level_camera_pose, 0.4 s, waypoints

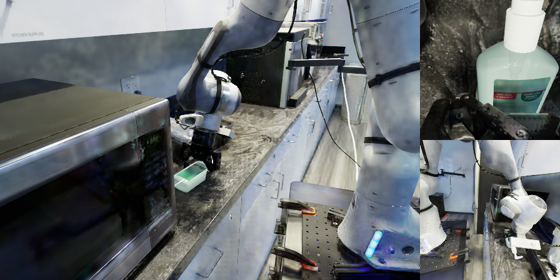R -48 484 789, -20 94 -27, 82 0 -58, 88. Camera 493, 0 40 92, 100 0 0
R488621447480594473582500442088

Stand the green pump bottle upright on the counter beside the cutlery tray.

R486621449480594472582500442043
